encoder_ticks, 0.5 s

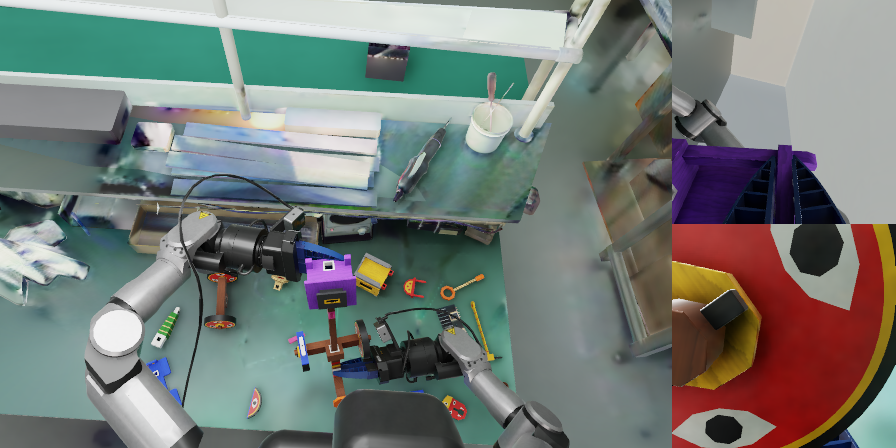R joints -29 -35 48 -70 36 -72 25, 243 35 212, -20 98 4, 55 15 -82, 21. L joints -88 72 -92 -80 26 -76 -82, 392 53 531, -14 -98 12, 31 7 95, 13. Camera 57 56 1356, 45 1 -89, 6 -100 2
1712,1645,2596,1252,2453,1224,2330,21,1049,2866,1001,1142,2343,1185,1109,13

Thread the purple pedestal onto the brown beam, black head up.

1703,1636,2617,1254,2437,1236,2320,6,1092,2854,1041,1156,2329,1186,1071,0
